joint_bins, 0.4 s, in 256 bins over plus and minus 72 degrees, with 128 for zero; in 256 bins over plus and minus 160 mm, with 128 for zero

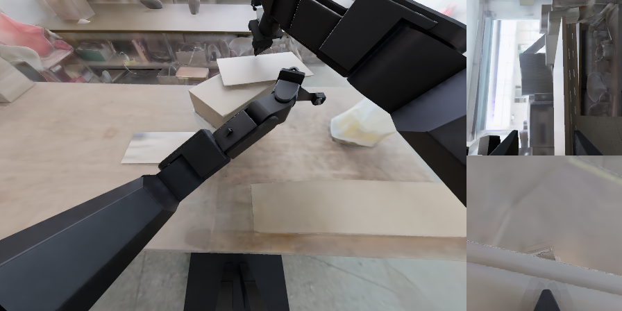R joints -82 11 70 -48 -70 -10 69, 806 -64 297, 45 20 -87, 41 -91 0, 0. L joints 42 7 -52 85 -59 -24 -36, 655 -168 292, 91 -41 0, 0 0 -100, 35. Torso joints 42. Base. Camera 218 24 526, 50 0 -86, 0 -100 0

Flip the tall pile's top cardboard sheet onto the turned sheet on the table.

130 128 128 125 128 126 125 0 128 128 128 128 128 128 128 89 128 128 128 128
